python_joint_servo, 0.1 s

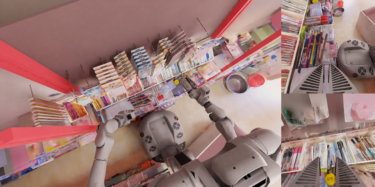R joints -106 3 7 -144 12 -19 8, 414 -238 387, 94 7 -33, 1 -98 -18, 44. L joints 84 81 -10 -120 -17 10 -52, 355 217 306, 15 -52 -84, -98 1 -17, 13. Camera 251 209 1310, 21 -10 -97, -41 -91 0
right.servo_j([-1.849, 0.059, 0.129, -2.512, 0.208, -0.332, 0.140])
right.gripper.move(0.044)
left.servo_j([1.460, 1.415, -0.169, -2.089, -0.300, 0.170, -0.907])
left.gripper.move(0.013)

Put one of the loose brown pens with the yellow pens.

right.gripper.move(0.045)
left.servo_j([0.897, 1.303, 0.285, -1.943, -0.150, 0.107, -1.146])
left.gripper.move(0.014)
